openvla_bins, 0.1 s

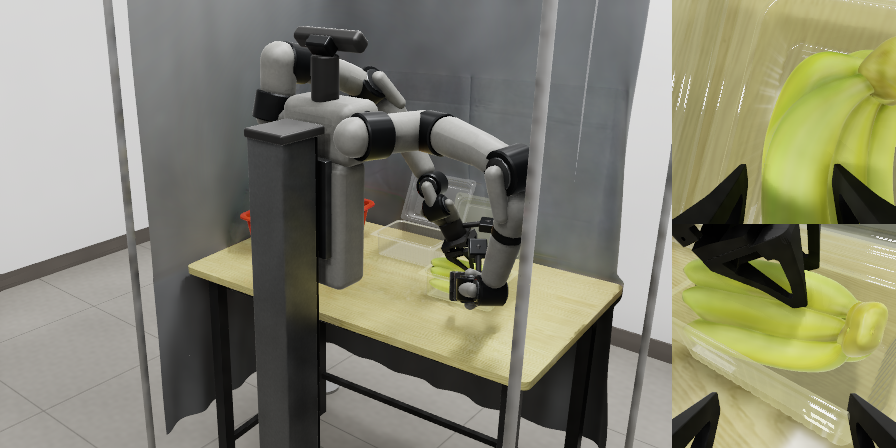R 321 145 1790, 4 3 100, 100 2 -4, 70. L 342 102 1905, 48 83 30, -33 48 -81, 45. Base. Camera 823, 0 -94 -34

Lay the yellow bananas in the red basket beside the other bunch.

128 128 128 128 128 128 200 128 129 128 128 128 129 108 128 128 128
